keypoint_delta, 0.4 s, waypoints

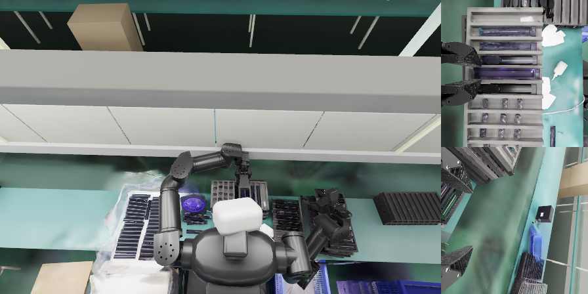R 495 1177 447, -30 59 75, 92 -1 38, 92. L 128 1181 495, 5 99 -12, -100 5 3, 20. Camera 1417, 0 84 54, 100 0 0

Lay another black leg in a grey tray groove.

L500511499512499500486501501
